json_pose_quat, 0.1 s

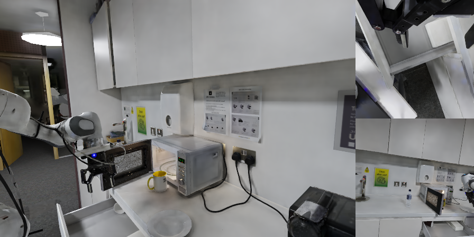R 329 -37 174, -15 -41 -90, 79 -60 14, 81. Camera -84 -735 568, 81 58 -14, 58 -82 -3
{"arm": {"position": [0.329, -0.037, 0.174], "rotation": [0.157, 0.881, 0.417, -0.160], "gripper": 0.081}}

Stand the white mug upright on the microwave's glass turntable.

{"arm": {"position": [0.348, -0.049, 0.172], "rotation": [0.224, 0.817, 0.507, -0.156], "gripper": 0.074}}
